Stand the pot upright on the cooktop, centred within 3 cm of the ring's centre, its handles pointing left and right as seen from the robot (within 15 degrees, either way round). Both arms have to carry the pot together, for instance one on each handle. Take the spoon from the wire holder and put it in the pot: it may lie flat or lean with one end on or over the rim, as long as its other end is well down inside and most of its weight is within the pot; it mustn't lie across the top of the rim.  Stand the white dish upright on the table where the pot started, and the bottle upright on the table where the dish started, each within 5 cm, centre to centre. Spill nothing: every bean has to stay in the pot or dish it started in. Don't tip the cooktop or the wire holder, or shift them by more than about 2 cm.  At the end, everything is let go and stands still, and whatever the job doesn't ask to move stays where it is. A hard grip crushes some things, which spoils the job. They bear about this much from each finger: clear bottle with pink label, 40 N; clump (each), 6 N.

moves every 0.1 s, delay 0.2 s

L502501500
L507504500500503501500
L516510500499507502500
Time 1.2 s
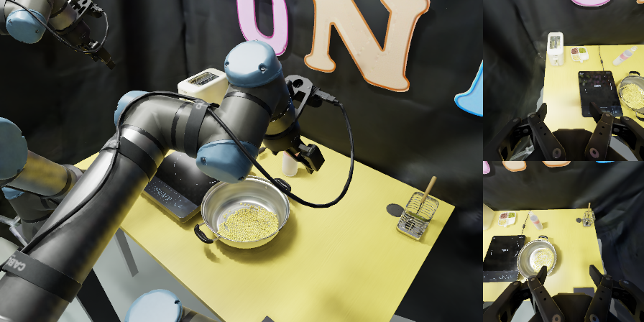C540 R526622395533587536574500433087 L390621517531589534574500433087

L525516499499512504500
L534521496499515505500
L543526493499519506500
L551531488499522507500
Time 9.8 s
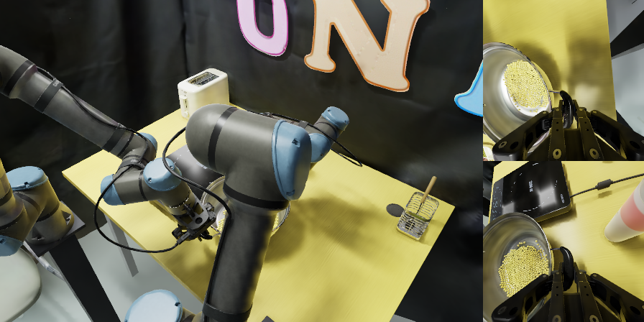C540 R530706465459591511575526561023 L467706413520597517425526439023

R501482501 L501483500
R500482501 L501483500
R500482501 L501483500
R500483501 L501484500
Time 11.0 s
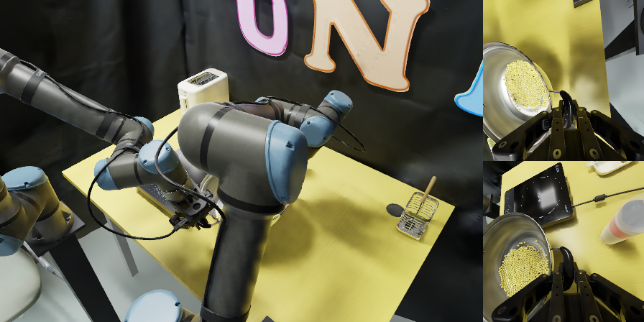C540 R530695465459591511575526561023 L467694413520597517425526439023

hold
hold
hold
hold
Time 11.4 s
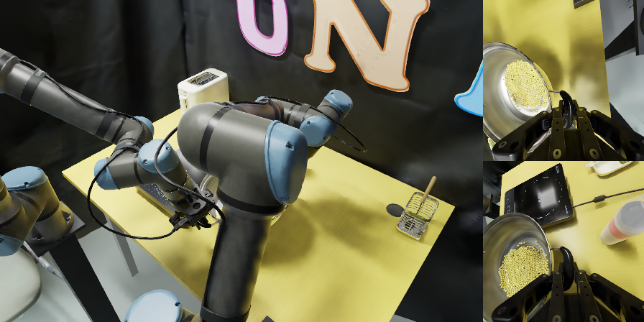C540 R531694466460591511575526561023 L467694413520596517425526439023

hold
L499500501
R500500500500501500490 L498500503500501500490
R500500501500503500490 L495500507500503500490
R500501501500504500490 L492501510499504501490
R499501501499505500490 L490501512499505500490
R499501500499505500490 L490501512500505500490
R498500500500505500490 L489501513500505500490
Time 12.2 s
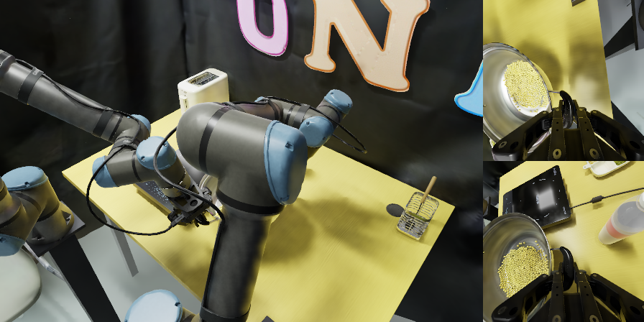C540 R531694466460591513577526558023 L465694416521597515423526442023

R499501500500505500490 L490501512500504501490
R499501500500505500490 L490501513500504500490
R499501500499505500490 L490501513500505500490
R498501500500505500490 L489501514500505500490
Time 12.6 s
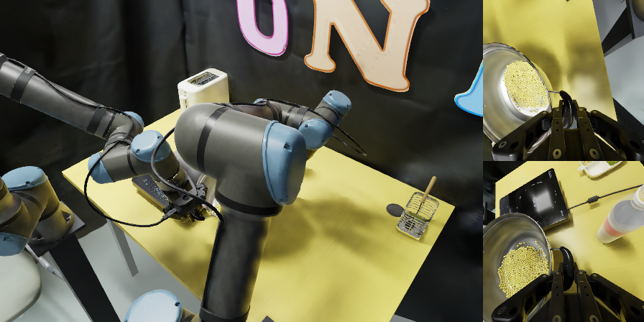C540 R530694467461591516581526552023 L462694421522597514419526448023

R498500501500505500490 L490501513500505500490
R498501500500505500490 L490502513500505500490
R498500500500505500490 L491501513500505500490
R498501500500505501490 L490501513499505501490
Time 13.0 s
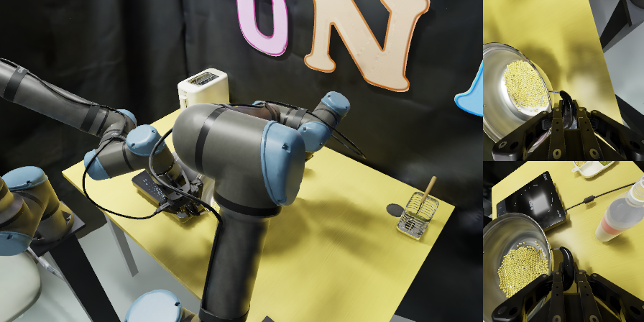C540 R530694467463591518585526547023 L458694426523596513416526453023

R498500500500505501490 L491501513500505500490
R497501500500505501490 L490501514500505500490
R497501499500505500490 L490502513500505500490
R497501500500505500490 L490501514499505501490
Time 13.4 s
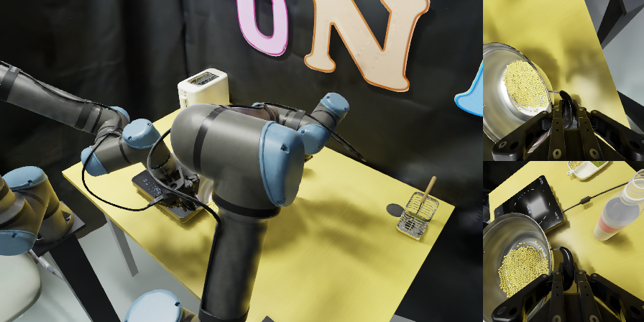C540 R529694467463591520587526542023 L456694430524596512413526458023

R498501500499505500490 L491501513499505500490
R498501500499505500490 L491501514500505500490
R497501500500505500490 L491501513500505500490
R497501499500505500490 L491501514500505501490
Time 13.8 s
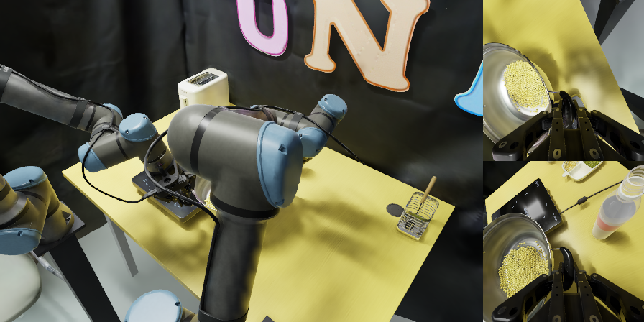C540 R528694467464591522589526536023 L453694435524596510411526464023

R497501499500505500490 L491501513500505500490
R497501499500505500490 L491502513500504500490
R496501499500505500490 L491502514500505500490
R497501500500505500490 L492501514499505500490
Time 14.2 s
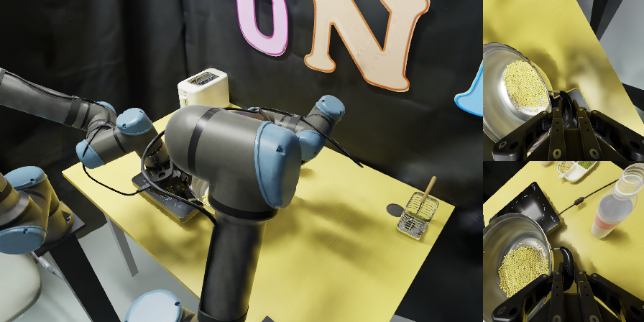C540 R527694467466591525592526531023 L450694440525596509408526470023

R496501500499505500490 L492501514499505500490
R496501500499505500490 L492501513499505500490
R496501499500505500490 L492501513500505501490
R496501499500505500490 L492501514500505501490
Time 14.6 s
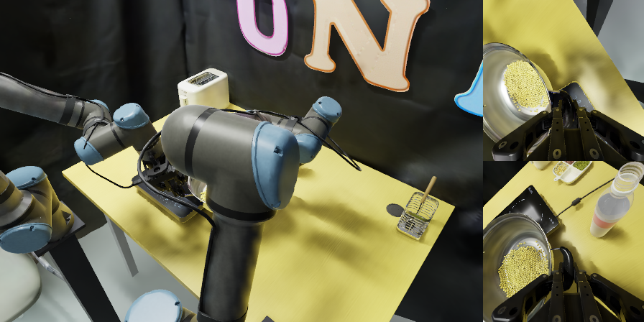C540 R526694468468591527594526524023 L447694446525596506407526476023

R496501499500505500490 L492501513500505500490
R495501500499505500490 L492502514499505500490
R495501499500505500490 L492501514500505500490
R496501499500505500490 L492501514500505500490
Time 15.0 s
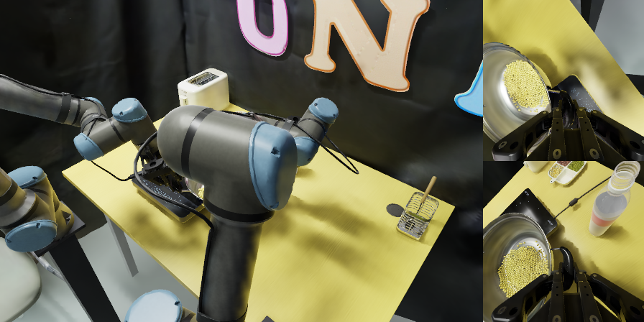C540 R525694468470591529595526519023 L445694451526596505405526482023

R495501499500505500490 L492501513500505500490
R495501499499505500490 L493501514499505500490
R495501499500505500490 L493502514499505500490
R495500499500505501490 L493502514499505500490
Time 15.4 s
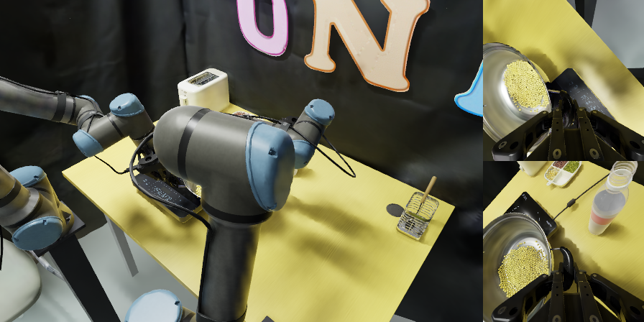C540 R523694468472591531596526512023 L442694456526597504404526488023

R495501499500505501490 L493502513500505500490
R495501500500505500490 L493501513500505501490
R494501500500505500490 L493501514500505500490
R494501500500505500490 L493501514499505500490
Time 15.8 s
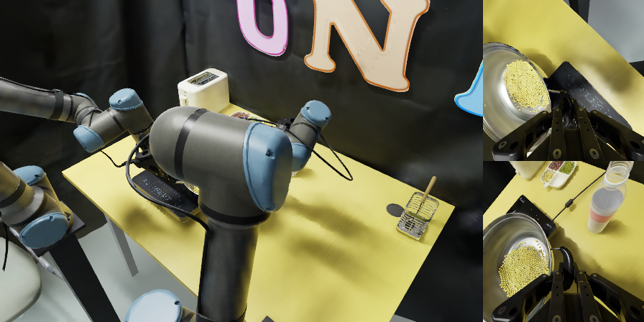C540 R522694467473591533596526506023 L440694461526596502404526494023

R495500499500505500490 L494501514499505500490
R494501499500505500490 L494501513499505501490
R495500499500505500490 L494501514500505500490
R494501500500506500490 L494501515500505500490
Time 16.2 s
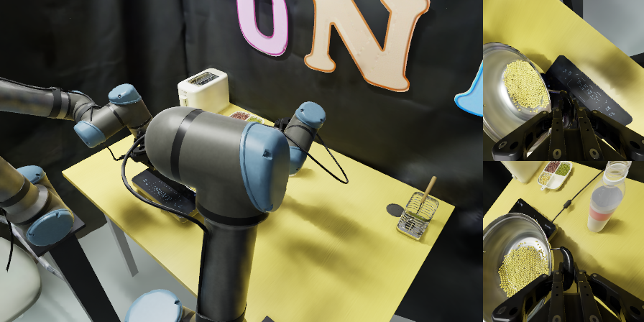C540 R520694467476591534597526500023 L438694466526597500403526500023

R494501499499505500490 L494501514499505500490
R494501499499505500490 L494501514499505500490
R494500499500505500490 L495501514499505500490
R494501499500506500490 L495501515500506500490
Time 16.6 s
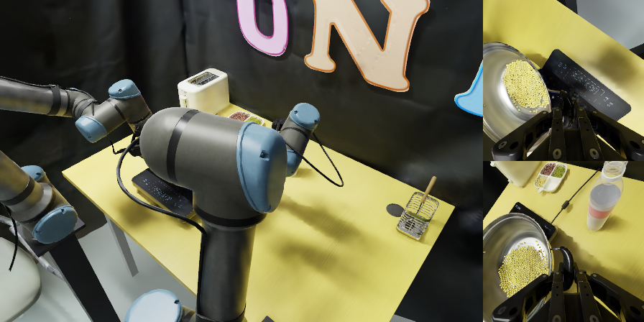C540 R518694468478591536596526493023 L436694473526597498404526507023

R494501499500506500490 L495501514499505500490
R494501500500505500490 L495501514499505500490
R494501500500505500490 L495501514499505500490
R494501500500505500490 L495501514500506500490
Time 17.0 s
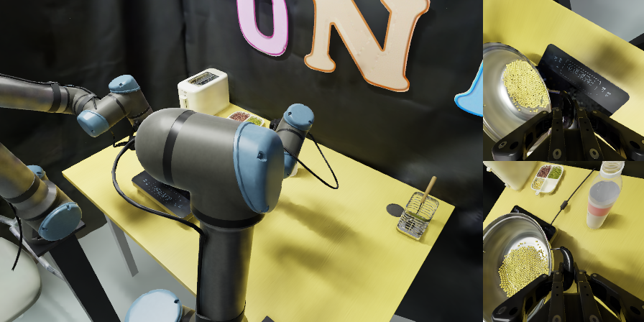C540 R516694467480591537596526487023 L434694477526597497404526513023

R493500500500505500490 L495501514500506500490
R493500499500506499490 L496501514499505500490
R493500499500506499490 L496501515499505500490
R493501499500506500490 L496501515499505500490
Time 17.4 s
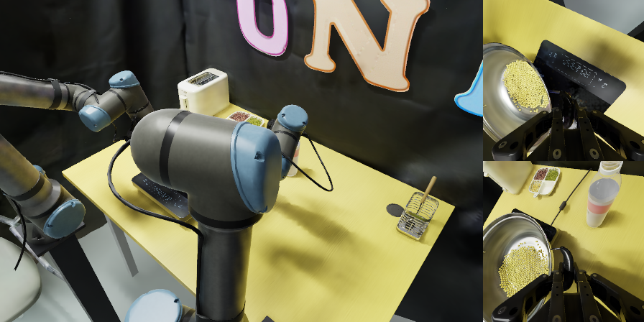C540 R513694468483591539594526480023 L432694484525597495406526520023

R493501500500505500490 L496501515500505500490
R493501500500505500490 L496501515500505500490
R492501500499505500490 L496501515500505500490
R492501499499506500490 L496501515499506500490
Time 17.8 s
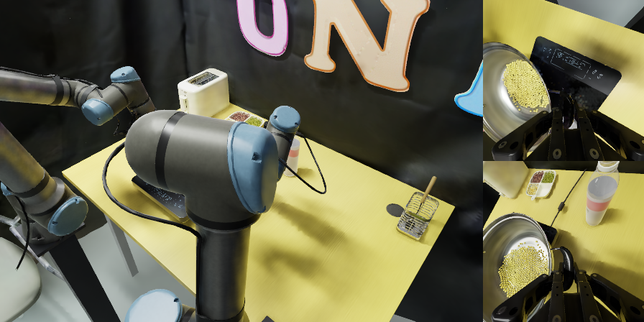C540 R510694468486591540593526474023 L431694489525597494407526526023

R492501499500506500490 L496501515499506500490
R492501500500506500490 L496501514499506500490
R492501500500505500490 L497501514499505500490
R492501500500506500490 L497502514499505500490
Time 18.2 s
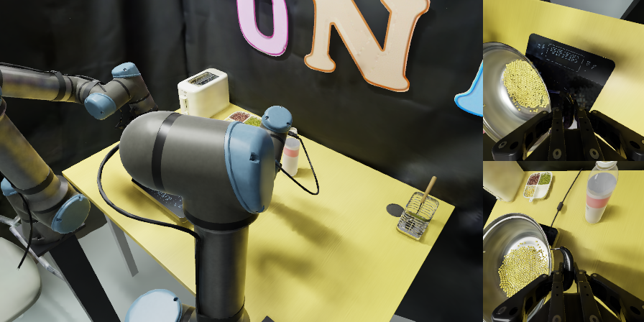C540 R507694468489591540591526467023 L430694495525597492409526533023

R492500500500506500490 L497502515499505500490
R491500500500506500490 L497501515500506500490
R491500500500505500490 L497501515500506500490
R491501500500505499490 L497501514500506500490
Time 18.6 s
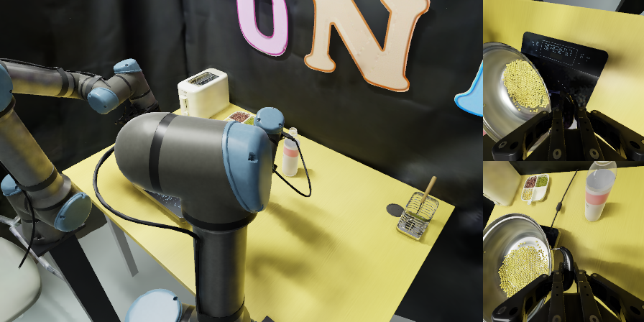C540 R504694468491591541588526460023 L429694501524597490412526539023

R491501501500506500490 L497501515499505500490
R491501501500506500490 L497501515499506500490
R490501500500506500490 L498502515499506500490
R490501500500506500490 L498502515499506500490
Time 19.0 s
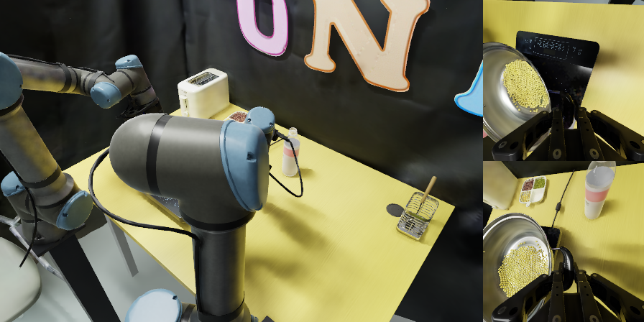C540 R501694468494591542585526455023 L428694506523597488414526545023

R490500500500506500490 L498501515499505500490
R490500501500506500490 L497501515499505500490
R490500501500506499490 L498501515500506500490
R489501501500506499490 L498501515500506500490
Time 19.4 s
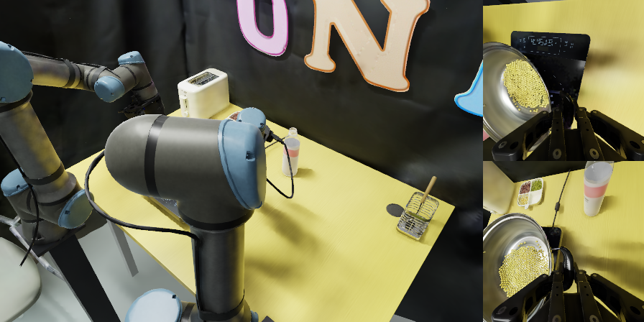C540 R497694469498591542581526448023 L427694512522597486418526552023

R489501501500506500490 L498501515500506501490
R489502501500506500490 L498502515499506501490
R489502501500506500490 L499503515499506500490
R489503501500506500490 L498505515499506500490
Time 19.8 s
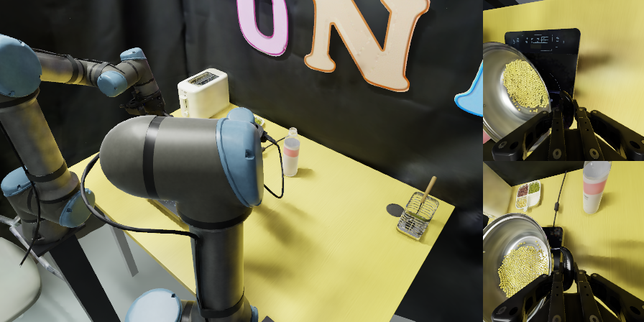C540 R493694469501591542577526442023 L427694518521597485423525558023

R489503501500506500490 L499505514499506500490
R490506501500506500490 L499506513499505500490
R491507502500505500490 L499508511499504500490
R495508501 L499509506
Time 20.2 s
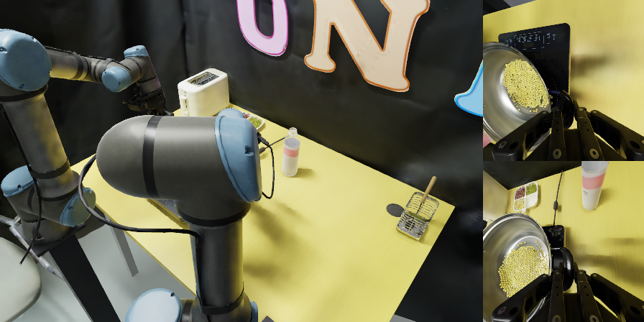C540 R489695470504591542573526437023 L427695523520597483427526563023

R498508500 L500508502
R500507500 L500507500
R500507499 L499507499
R500505500 L499505499
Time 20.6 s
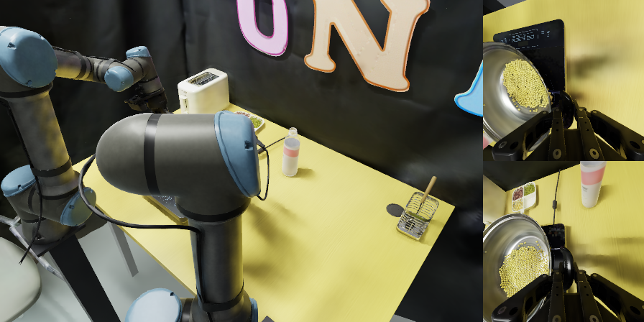C540 R488697470504591542572526435023 L426697524519597483428526564023

R500503499 L499503498
R501502500499500500514 L500502499500500500514
R501502499499500500510 L500502499500500500510
R501502500499500500510 L500502499500500500510
